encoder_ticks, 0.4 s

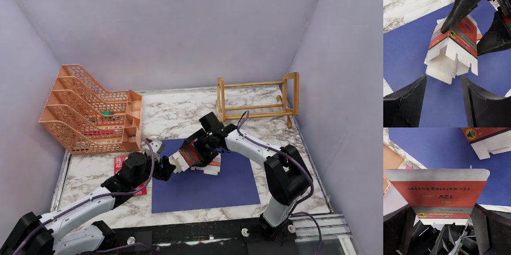R joints 30 98 68 -32 -20 86, 295 -23 110, 18 52 -83, -73 -50 -47, 81. L joints -43 65 29 12 2 -14, 253 63 132, 66 -63 -41, -59 -77 23, 53. Camera -127 -18 934, 56 -2 -83, -7 -100 -2
2393,3166,2819,1679,1816,3028,81,1558,2789,2380,2185,2066,1885,53

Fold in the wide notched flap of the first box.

2366,3094,2712,1904,1741,3089,70,1602,2766,2429,2165,2102,1760,71
